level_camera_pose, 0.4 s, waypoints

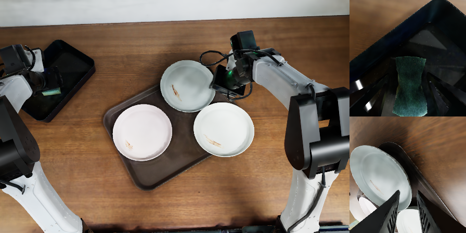R 130 749 389, -35 92 18, 91 38 -19, 33. L -431 764 429, -16 84 52, 96 0 29, 73. Camera 789, 0 93 36, 100 1 0
R533687347465592518591538481033 L392691357484584552596500529073

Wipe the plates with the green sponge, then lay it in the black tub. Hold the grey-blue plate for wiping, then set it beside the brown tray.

R533689345466593515591536480033 L393692357485584552596500527071
